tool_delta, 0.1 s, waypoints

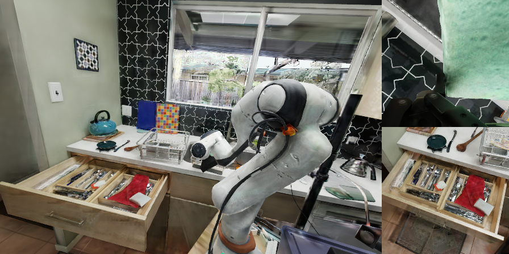R 146 433 873, 24 45 86, -81 58 -8, 72. Camera 529, 3 29 96, 99 -10 0

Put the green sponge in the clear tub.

R499499499500499500514
